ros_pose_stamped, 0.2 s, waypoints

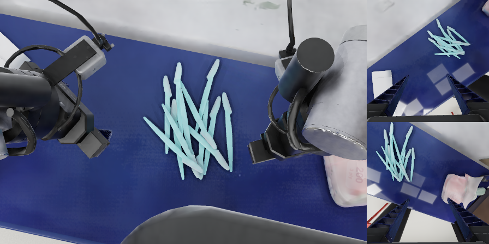R 316 -116 147, 6 3 -100, 45 -89 0, 102. L 308 214 147, 34 -23 -91, -56 -83 0, 103. Camera 134 21 879, 24 5 -97, 21 -98 0
right_pose: {position: {x: 0.3159, y: -0.1159, z: 0.1471}, orientation: {x: -0.972, y: -0.231, z: -0.031, w: 0.007}}
right_gripper: {position: 0.1024}
left_pose: {position: {x: 0.3077, y: 0.2142, z: 0.1475}, orientation: {x: 0.935, y: -0.286, z: 0.201, w: 0.063}}
left_gripper: {position: 0.1026}

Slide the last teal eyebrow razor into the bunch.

finished: true
